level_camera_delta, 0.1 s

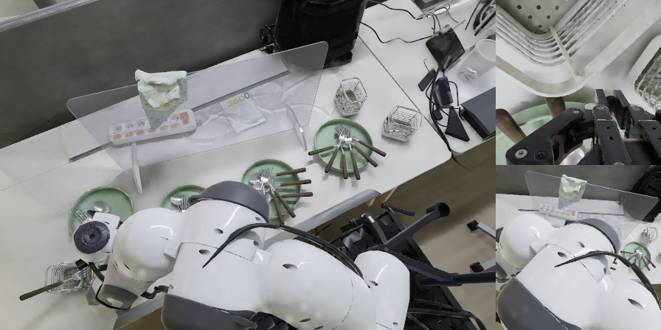R -441 985 110, -33 94 -1, -75 -27 -61, 14. Camera 1039, 0 92 38, 100 0 0

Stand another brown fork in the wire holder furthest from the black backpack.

R498499499500500501486
